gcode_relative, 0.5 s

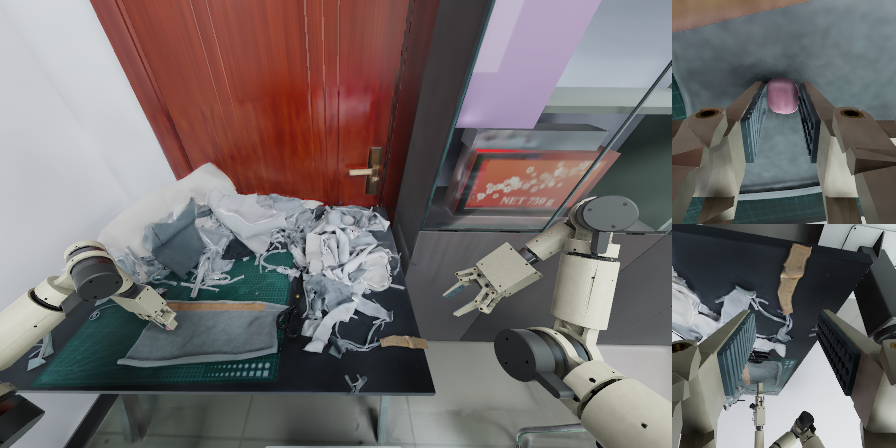R 437 -298 166, -8 58 -81, -99 -15 -1, 41. L 450 480 32, 7 -1 -100, -19 -98 0, 21. Base. Camera 121 -2 675, 77 0 -63, 0 -100 1

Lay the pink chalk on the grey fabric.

T1 G91 G1 X0.0 Y0.0 Z0.0 A0.0 B0.0 C0.0 S41.7
T2 G91 G1 X0.3 Y-1.0 Z-8.0 A0.0 B0.0 C0.1 S33.8
